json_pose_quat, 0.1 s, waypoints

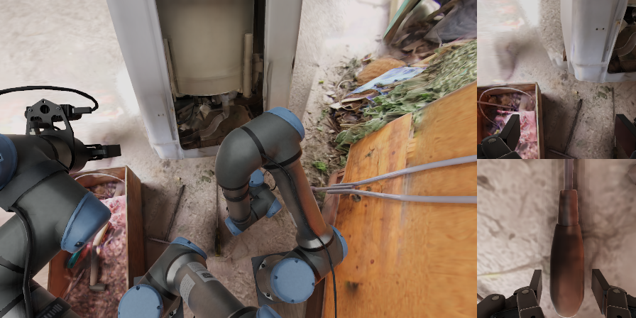R 327 -146 40, -12 12 -99, -72 -70 0, 50. L 374 258 672, 47 -4 -88, -4 -100 2, 88. Camera 74 -4 1242, 38 -13 -92, -16 -98 8
{"right": {"position": [0.327, -0.146, 0.040], "rotation": [0.033, -0.918, 0.387, 0.079], "gripper": 0.050}, "left": {"position": [0.374, 0.258, 0.672], "rotation": [0.014, 0.970, -0.018, 0.244], "gripper": 0.088}}

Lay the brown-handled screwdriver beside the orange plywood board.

{"right": {"position": [0.325, -0.146, 0.035], "rotation": [0.034, -0.917, 0.389, 0.081]}}
